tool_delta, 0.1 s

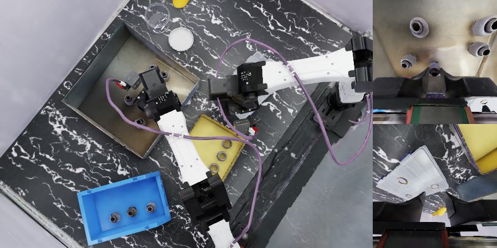R 143 949 236, 1 100 0, -98 1 -22, 56. L -90 980 184, -32 92 21, 60 3 80, 32. Camera 1027, 0 99 14, 100 0 0

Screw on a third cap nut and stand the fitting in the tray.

R500500500500500500501 L492499512502497501519
